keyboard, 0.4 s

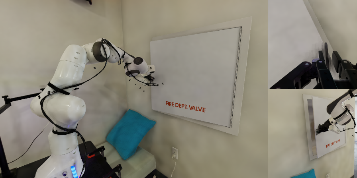R 147 185 1263, 34 55 76, -69 -40 60, 22. Camera 526, -1 20 98, 100 5 0

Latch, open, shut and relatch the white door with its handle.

> w1
